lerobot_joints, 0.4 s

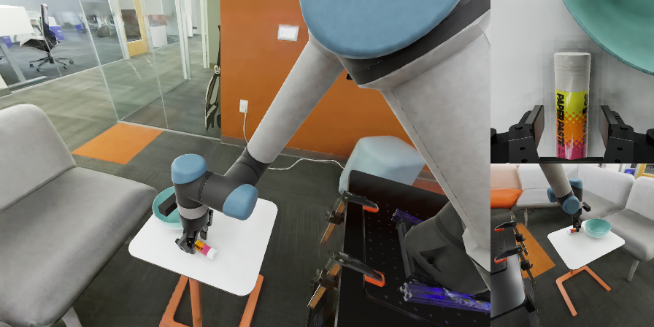R joints -182 -42 110 -158 -90 4, 569 113 34, 1 0 -100, -10 -99 0, 46. Camera 326 410 620, 28 -75 -61, -92 -39 6
{"j1.pos": -182.1, "j2.pos": -41.7, "j3.pos": 109.9, "j4.pos": -158.3, "j5.pos": -90.0, "j6.pos": 3.8, "grip.pos": 55}

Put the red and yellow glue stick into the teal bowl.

{"j1.pos": -182.1, "j2.pos": -40.6, "j3.pos": 109.6, "j4.pos": -159.2, "j5.pos": -90.0, "j6.pos": 3.9, "grip.pos": 8}
